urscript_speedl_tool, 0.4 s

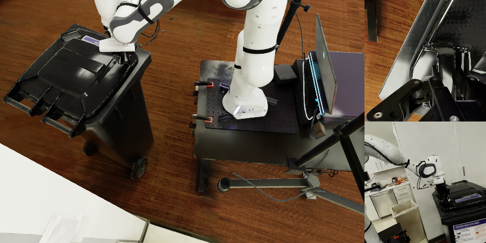R -268 819 759, -2 100 4, -100 -2 -3, 25. Camera 1049, 0 89 46, 100 1 0

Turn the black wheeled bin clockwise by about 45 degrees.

speedl(in_tool([0.078, -0.030, -0.008, 0.01, 0.03, 0.22]), a=5)
rq_move(254)
